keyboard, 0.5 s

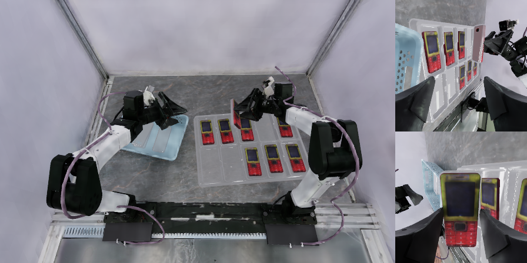R 167 726 520, -72 48 50, 55 84 -3, 55. L -97 674 462, 70 42 58, 50 -86 2, 80. Camera 857, -2 87 50, 100 3 0

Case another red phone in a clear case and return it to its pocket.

R> d48 f25 w2 i1 l20 x16 L> a62 f10 w6 i2 e6 j18
